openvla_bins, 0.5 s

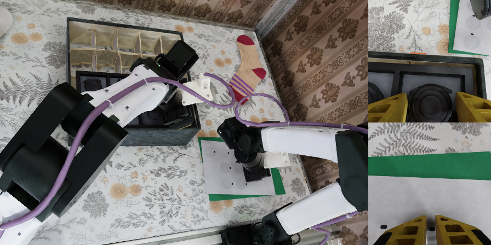R 223 136 888, 39 34 86, 13 90 -42, 6. L -5 -28 761, 29 28 92, 26 90 -35, 40. Camera 723, 38 -43 -82

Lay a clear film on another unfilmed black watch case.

129 121 124 134 125 132 0 143 111 105 144 141 132 72
